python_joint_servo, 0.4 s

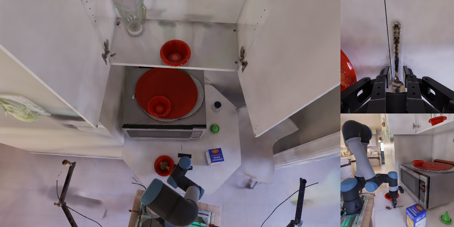R joints -203 -80 150 -160 -90 -28, 335 -1 30, -1 0 -100, 8 -100 0, 24. Camera 140 55 1596, 36 7 -93, 19 -98 0
arm.servo_j([-3.551, -1.396, 2.615, -2.784, -1.575, -0.494])
arm.gripper.move(0.024)

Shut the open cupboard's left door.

arm.servo_j([-3.450, -1.679, 2.553, -2.463, -1.560, -0.393])
arm.gripper.move(0.060)
